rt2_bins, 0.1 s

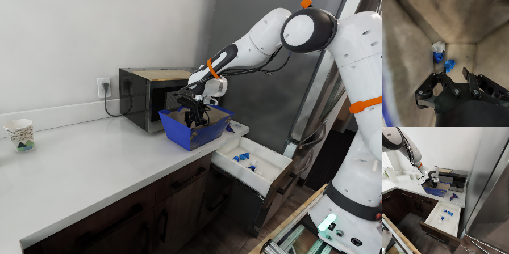R 648 95 53, -3 13 -99, 99 16 -1, 55. Camera -27 661 496, 70 -57 -43, -58 -80 13

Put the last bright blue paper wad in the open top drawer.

0 126 128 128 128 127 120 95
